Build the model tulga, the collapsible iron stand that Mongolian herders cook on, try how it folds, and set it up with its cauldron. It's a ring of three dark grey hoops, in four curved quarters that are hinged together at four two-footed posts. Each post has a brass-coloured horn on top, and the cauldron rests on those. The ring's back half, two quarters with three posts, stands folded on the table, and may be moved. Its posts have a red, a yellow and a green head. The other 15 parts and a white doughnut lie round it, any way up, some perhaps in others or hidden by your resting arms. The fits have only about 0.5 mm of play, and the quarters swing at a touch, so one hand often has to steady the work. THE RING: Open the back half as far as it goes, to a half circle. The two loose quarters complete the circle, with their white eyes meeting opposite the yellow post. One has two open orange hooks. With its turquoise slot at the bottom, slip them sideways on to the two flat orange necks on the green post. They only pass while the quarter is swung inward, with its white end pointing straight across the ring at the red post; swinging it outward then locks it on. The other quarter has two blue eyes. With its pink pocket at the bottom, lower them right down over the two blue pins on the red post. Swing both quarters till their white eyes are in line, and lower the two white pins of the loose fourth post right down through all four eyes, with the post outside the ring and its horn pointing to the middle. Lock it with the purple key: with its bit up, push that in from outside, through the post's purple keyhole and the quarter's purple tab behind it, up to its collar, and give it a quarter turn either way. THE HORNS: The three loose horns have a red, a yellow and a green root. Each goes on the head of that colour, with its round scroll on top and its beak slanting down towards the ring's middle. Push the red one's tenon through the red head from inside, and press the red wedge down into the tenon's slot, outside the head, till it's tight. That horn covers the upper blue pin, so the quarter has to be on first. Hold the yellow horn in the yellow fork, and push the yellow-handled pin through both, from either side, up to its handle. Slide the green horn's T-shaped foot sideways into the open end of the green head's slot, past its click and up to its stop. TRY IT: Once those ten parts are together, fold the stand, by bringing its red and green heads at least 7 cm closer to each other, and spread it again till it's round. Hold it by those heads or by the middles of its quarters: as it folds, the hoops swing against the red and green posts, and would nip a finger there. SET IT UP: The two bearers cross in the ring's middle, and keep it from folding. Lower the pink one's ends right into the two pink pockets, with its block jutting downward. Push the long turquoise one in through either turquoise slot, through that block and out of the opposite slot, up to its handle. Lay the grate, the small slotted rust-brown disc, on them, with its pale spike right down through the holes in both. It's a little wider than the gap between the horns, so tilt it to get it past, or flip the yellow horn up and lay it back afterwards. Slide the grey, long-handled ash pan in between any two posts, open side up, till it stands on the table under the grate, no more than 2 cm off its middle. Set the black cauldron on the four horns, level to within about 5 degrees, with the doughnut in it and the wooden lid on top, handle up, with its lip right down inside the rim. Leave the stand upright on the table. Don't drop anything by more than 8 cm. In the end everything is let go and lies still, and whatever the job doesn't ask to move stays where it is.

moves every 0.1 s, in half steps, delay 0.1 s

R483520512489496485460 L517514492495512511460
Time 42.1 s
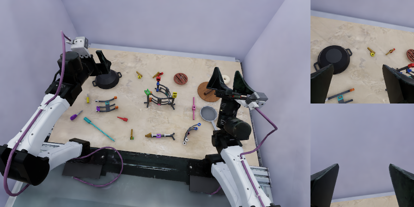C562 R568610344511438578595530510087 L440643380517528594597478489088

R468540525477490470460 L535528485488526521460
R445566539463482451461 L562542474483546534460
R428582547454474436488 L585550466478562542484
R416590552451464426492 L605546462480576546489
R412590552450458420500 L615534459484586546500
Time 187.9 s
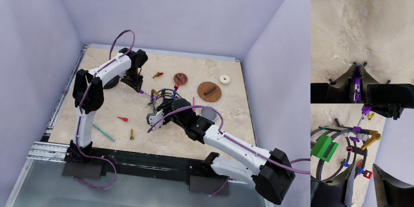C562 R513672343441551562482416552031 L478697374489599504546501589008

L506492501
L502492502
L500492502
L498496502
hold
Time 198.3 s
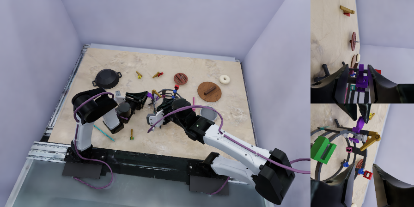C562 R513672343441552562482417552031 L491697370535514593506401512035

L482488480500500498500
L477482474498500500500
L471486469494500505500
L473490470491502513500
L480492476492504519500
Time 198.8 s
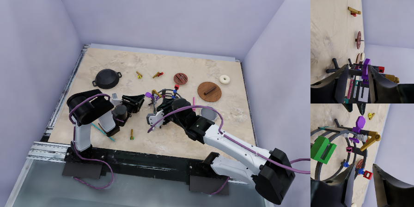C562 R513672343441552562482417552031 L485698365535519592511402516035

L495484492493510529500
L504480502494516539500
L511474515495524551500
L519466528497530557500
L524462538500538566500
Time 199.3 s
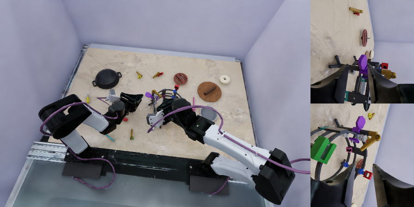C562 R513672343441552562482417552031 L484691366536527589531406516035

L525466536501544572500
L526470540502552582500
L526466544504560586500
L527466552508568588500
L527472558508574590500
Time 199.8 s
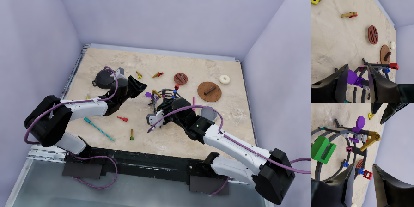C562 R513672343441552562482417552031 L489680378544540580570428498035

L528498560508580590500
L528512560510584587500
L528528560511590579500
L530536563515596573500
L533552569518600563500
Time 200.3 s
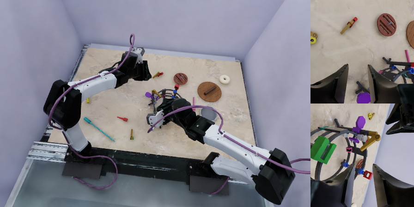C562 R513672343441552562482417552031 L495682394551560561586470457035

L535564573519602554500
L535576571520594542500
L535580571519586532500
L529566556514564519500
L524550546511546507500
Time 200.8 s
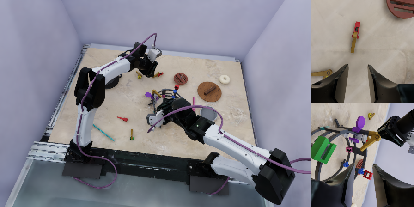C562 R513672343441552562482417552031 L501700410558572538558497418035

L516516523508528499500
L513488513506516495500
L513468507505510491500
L515464509505506491500
L515466509503504492500
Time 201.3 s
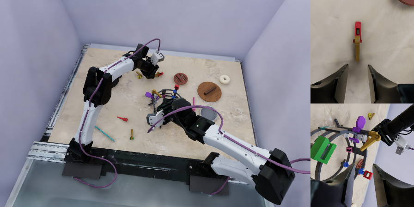C562 R513672343441552562482417552031 L501706412559574533549500413035

L513468509503504492500
L511470507503502492500
L506486503501502494500
L502496500
L500496500
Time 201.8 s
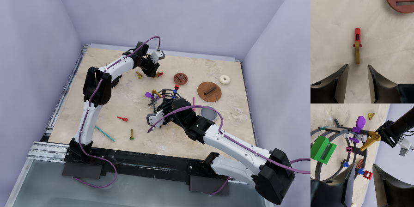C562 R513672343441552562482417552031 L503703413562571533547500412035

hold
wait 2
L509514505
L515526509504500498500
L519536510
L519540506
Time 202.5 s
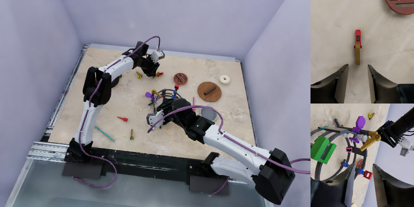C562 R513672343441552562482417552031 L504702415563569535547501412035

L516550502
L512550501
L514544501
L514540501
L516536501
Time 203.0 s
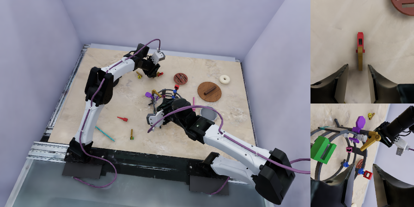C562 R513672343441552562482417552031 L504707416563569534547501412035

L518534502
L518532502
L518524502
L518516500
L518506502
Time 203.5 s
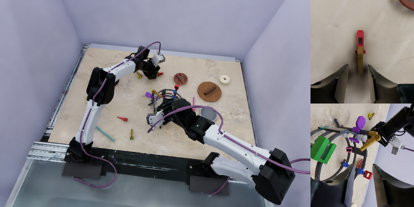C562 R513672343441552562482417552031 L504712416563570533547500412035

L518504502
L518504502
L516504502
L514504501
L508506499
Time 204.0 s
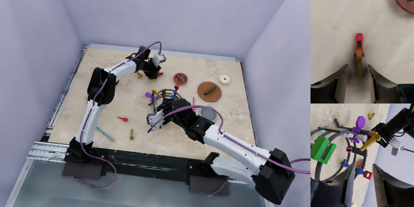C562 R513672343441552562482417552031 L507712416564569534547500411035

L500506502
L496504504
L494502505
L496500502
L496498502
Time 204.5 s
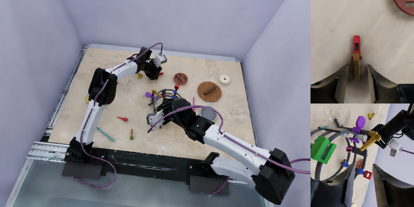C562 R513672343441552562482417552031 L507713416563570534547500412035

L496498502
hold
L498498500500500500466
L498498500500500500466
L500498500500500500477
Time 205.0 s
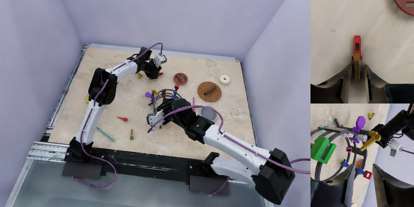C562 R513672343441552562482417552031 L507713416563570534547500412008

L500498500500500500494
L500498498500502500494
L500498500500502500494
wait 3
L500502496
L500502496
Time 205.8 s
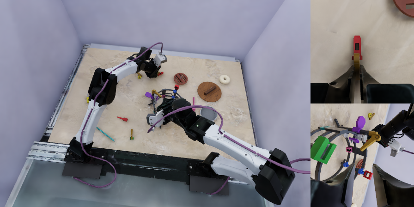C562 R513672343441552562482417552031 L507712416563570534547501412008

L500502496
L500502496
L500502496
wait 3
R514498481488504503500 L497484492498498502494
R530494459474508504500 L493468489494498503494
R548462433461516518500 L494434474490490505494
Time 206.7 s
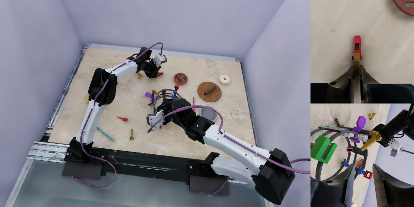C562 R515673341442554561481418555031 L507713415563571533547500412008

R557426418451524531500 L495400466491482507494
R562392408440532550500 L505364443491472509494
R567386399427536561500 L515332422495462509494
R569400399418536568500 L527316405499456508494
R563412402412534572500 L530320393501452506494
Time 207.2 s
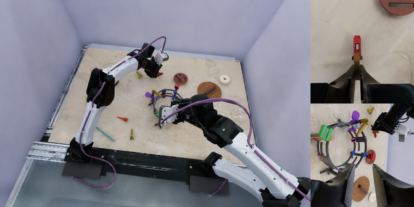C562 R527649331438550560516433572031 L509696405555576534556497417008

R552430413412530572500 L525350385500444504494
R541440422413526576500 L519376384500438504494
R530456439415524578500 L520406376504432500494
R523462450419522582500 L524430367508430495494
R516480472419522584500 L525468363509434491494
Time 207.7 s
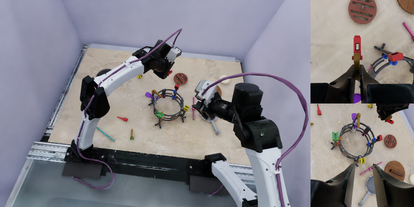C562 R543633325436545562560479577031 L521672380545575548574499433008

R513490491422524588500 L530488367515438485494
R509502513428524589500 L521518408515452485494
R509510529432526591500 L519532446515462485494
R507528550436526590500 L510538499513472487494
R508552568436528590500 L499540532511478491494
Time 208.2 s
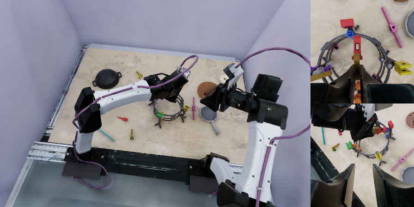C562 R552637332431541560573541555031 L527679356537575555584499445008

R501562576443524582500 L493524535511482493494
R499562580453520575500 L489516529510484495494
R495556579462516564500 L486514523508486499494
R493552575469512557500 L488512519506486499494
R489548571475508551500 L488508519506486499494
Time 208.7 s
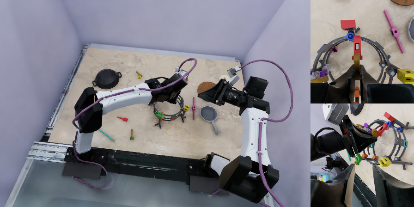C562 R555655347428533561555581521031 L528681358537573558585498447008

R486548568478506548500 L488508519506486499494
R480550562480504544500 L488508519506488499494
R480552560484502540500 L487510515506488499494
R477552554485500534500 L489508511504492502494
R477554552489498529500 L495502507
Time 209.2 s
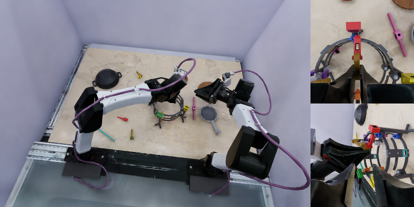C562 R554669360426526562535594503031 L526683360534572561587499452008

R475552536488496525500 L502494502
R474550525488496521500 L502496500
R479528508491496515500 L502496498
R482508500497494508500
R485496493501494506500 L502498498
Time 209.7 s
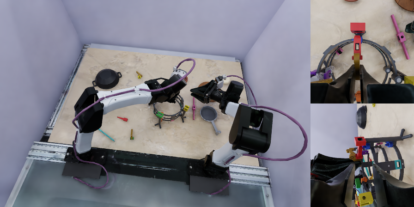C562 R552679366424523561525597495031 L526682360533571562588500453008

R485496491498494504500 L502498498
R485498491498494504500
R485500489496494504500
R485500489498494504500
R489500491498496504500
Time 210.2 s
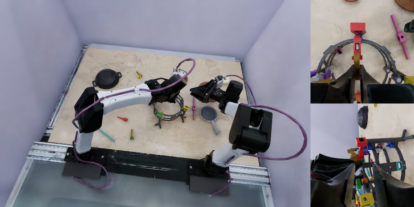C562 R551678366424522560524597495031 L526682360533571562588500453008

R493500493
R497500494
hold
hold
hold
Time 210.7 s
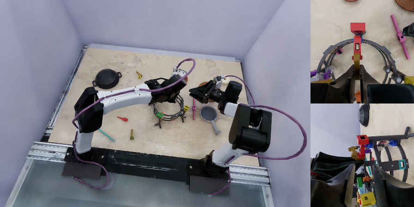C562 R550678365422521559523597495031 L526682360533571562588500453008

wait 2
L504498502
L505498508502498498493
L505498508
L505498508
L505498508
L505498508
L505498508
L505498508
L505498506
L503498506
L500498504
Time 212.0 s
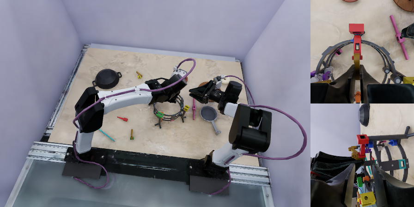C562 R550678365422521559523597495031 L527682361534571562588499452008

hold
hold
hold
L501500506
L501500508
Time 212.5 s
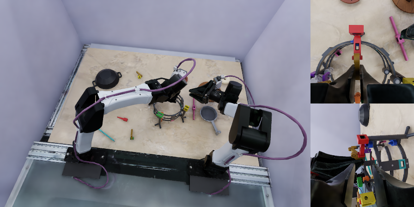C562 R550678365422521559523597495031 L527682361534570563588499453008

L503502510
L501502508502500500493
L501502508
L503502508
L501502506
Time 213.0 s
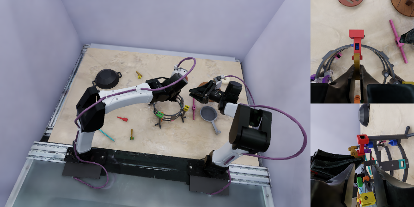C562 R550678365422521559523597495031 L528682362534569563588499453008

L501502506
hold
hold
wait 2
L503502506
L505500512
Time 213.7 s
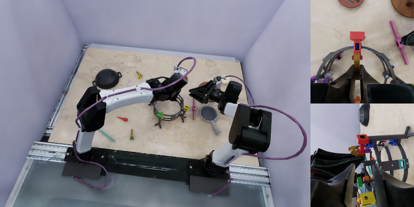C562 R550678365422521559523597495031 L528682363534569564588499453008

L510500517
L510500517
L505500510
L503500508
L503500506
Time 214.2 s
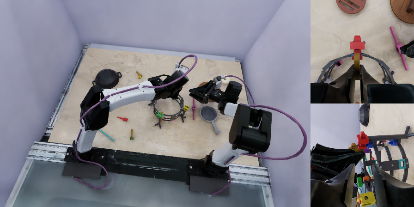C562 R550678365422521559523597495031 L530682367534568564589499454008

L503500508
L503500510
L503500508
L503498506
hold
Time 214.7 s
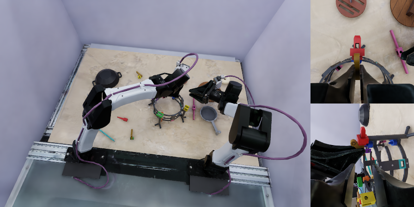C562 R550678365422521559523597495031 L531682369534568564589499454008

hold
hold
hold
L498500500498502498527
L500500500498500498527
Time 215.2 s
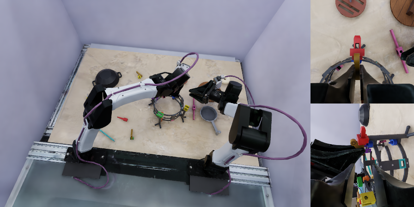C562 R550678365422521559523597495031 L531682369534569564588499453009

L498500498498500500525
L499502494
L501496484
L498490478
L496484474
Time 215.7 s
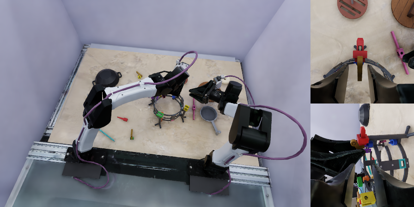C562 R550678365422521559523597495031 L530682370534569564589499454034

L490476475
L483460467496500504500
L480440462
L478422454496498500500
L473414446494494497500
L438432443477472490500
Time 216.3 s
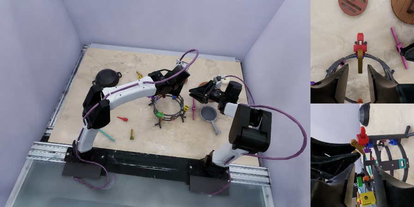C562 R550678365422521559523597495031 L529676367533571562588500453034

L404456443462452485500
L366486438448430483500
L343510436438418480500
L327540434434408482500
L331558431432406482500
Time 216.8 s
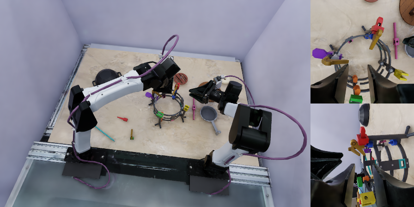C562 R550678365422521559523597495031 L513669361525579556597482483034

L341570429434406484500
L349576428436406484500
L353584429440404483500
L355588429442404485500
L357596431444404485500
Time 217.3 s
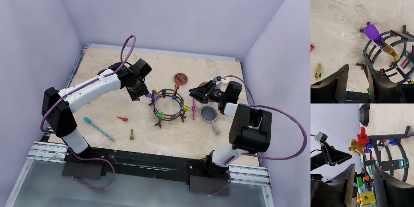C562 R550678365422521559523597495031 L484680354508593535586476544034

L361602433445404487500
L371604436449410491500
L386600440455418492500
L413586446463438495500
L431572446470454499500
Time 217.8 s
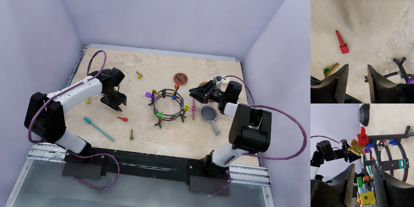C562 R550678365422521559523597495031 L456699345500600507542493590034

L462546455480472500500
L480528462486484501500
L491516465488492501500
L491512465488494501500
L490514461488496503500
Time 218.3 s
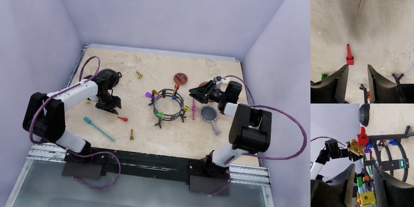C562 R550678365422521559523597495031 L452703345502600505533495594034

L488514461488496503500
L489512465488496503500
L494506474490498503500
L496502482494500503500
L497502486
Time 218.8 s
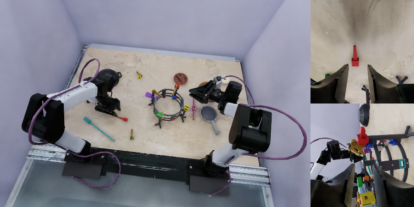C562 R550678365422521559523597495031 L451705341501600501531499595034

L497500490
L498500496
hold
hold
hold
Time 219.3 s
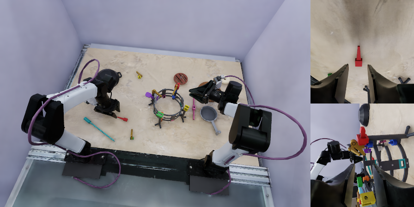C562 R550678365422521559523597495031 L451705340500600499531500595034

hold
L506516499500502496500
L512530497499504494500
L514532497499504494500
L518534502499504492500
L521532508501504490500
L521532508501504490500
L519530506501506492500
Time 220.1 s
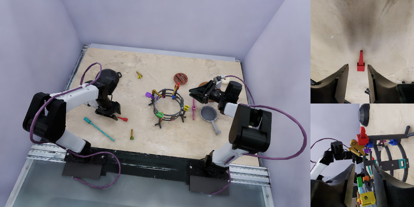C562 R550678365422521559523597495031 L452710338503600497531502595034

L517524508503506492500
L513516511503506494500
L511512507504504496500
L511508507502504496500
L509508505
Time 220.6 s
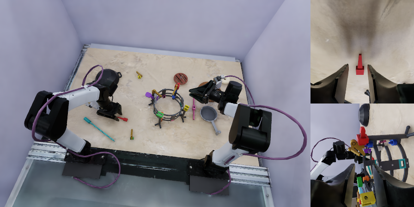C562 R550678365422521559523597495031 L453712339505600498531500595034

L509512505
L510516503
L508516501
L508516499
L506512501
